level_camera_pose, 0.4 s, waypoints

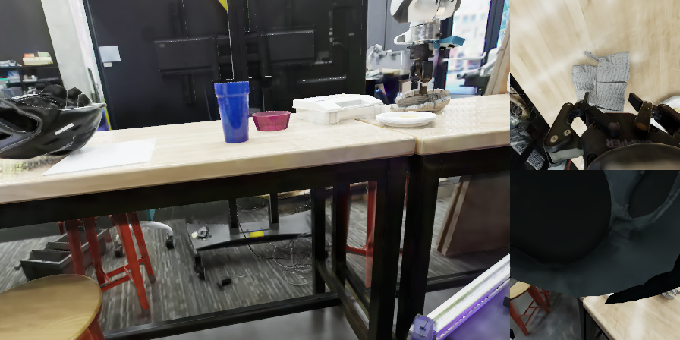R 558 108 1068, 0 100 -3, -18 -3 -98, 88. Camera 168, -2 31 95, 100 7 0
R639527517500600497482497402088

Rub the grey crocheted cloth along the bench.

R640530517500600500484500401048
